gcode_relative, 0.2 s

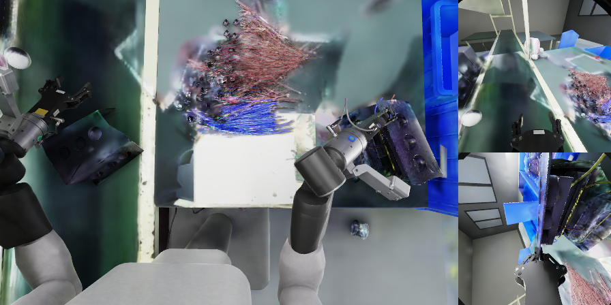R 389 -434 220, 55 -70 -46, -23 41 -88, 3. L 469 317 178, 79 -21 -58, -28 -96 -2, 70. Camera 255 -118 848, 6 6 -100, 1 -100 -6

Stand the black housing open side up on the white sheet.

T1 G91 G1 X8.2 Y2.9 Z8.5 A-5.0 B2.0 C2.5 S0.0
T2 G91 G1 X-0.9 Y-16.5 Z1.5 A2.2 B-2.4 C-3.6 S36.6
